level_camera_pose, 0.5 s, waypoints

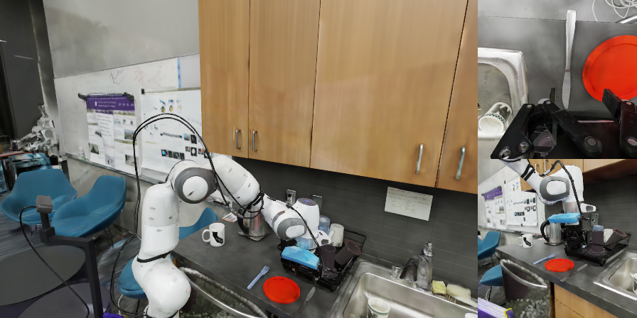R 267 690 886, 5 100 5, -81 2 59, 71. Camera 794, 0 22 98, 100 0 0
R567673471505600505419502559071

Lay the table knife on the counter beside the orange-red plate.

R552645475510599513420500560089
